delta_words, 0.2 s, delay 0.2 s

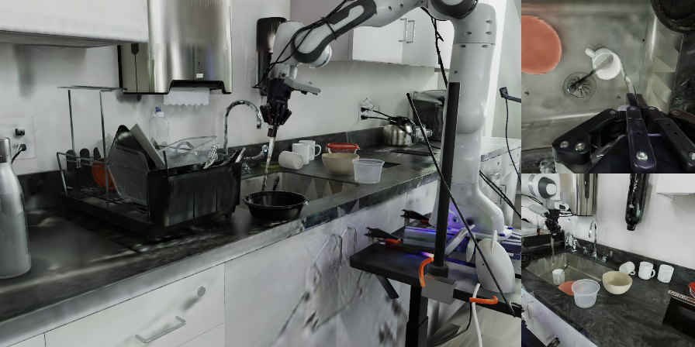R 39 152 1406, -16 98 -7, -68 -16 -71, 3. Camera 353, 0 20 98, 100 -1 0

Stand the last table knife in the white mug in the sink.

R left 1 down 15 away 17 tipaway 1 ccw 1 tipright 1 close 3
